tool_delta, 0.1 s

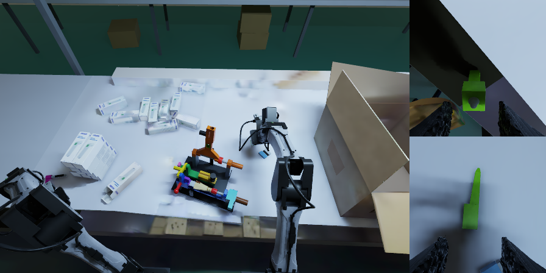R 248 800 622, -3 87 50, 99 -2 11, 45. L -553 809 283, -1 100 1, 68 0 73, 40. Camera 872, -1 78 62, 100 1 0

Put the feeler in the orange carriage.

R500500500500500500501 L498500517500499499499
